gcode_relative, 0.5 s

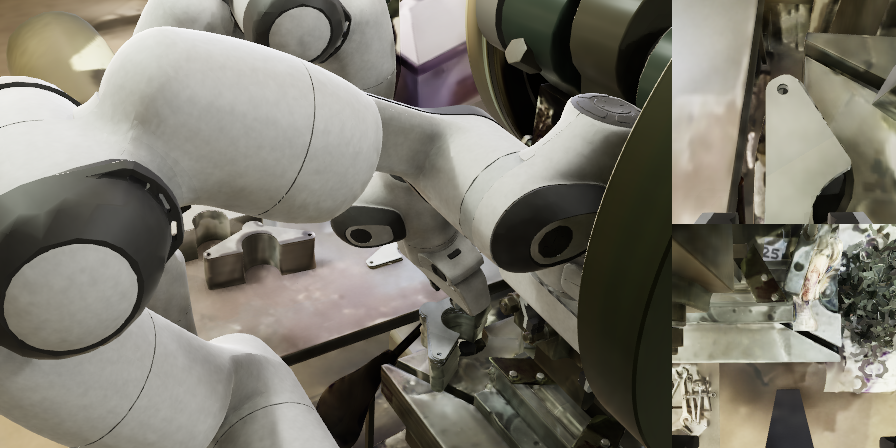R 334 -226 310, 1 1 -100, -2 -100 -1, 78. L 459 154 56, 31 3 -95, 8 -100 -1, 39. Camera -148 -672 906, 36 73 -58, 90 -45 -1

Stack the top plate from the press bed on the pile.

T2 G91 G1 X-0.3 Y0.1 Z-5.2 A0.1 B0.1 C0.0 S38.7
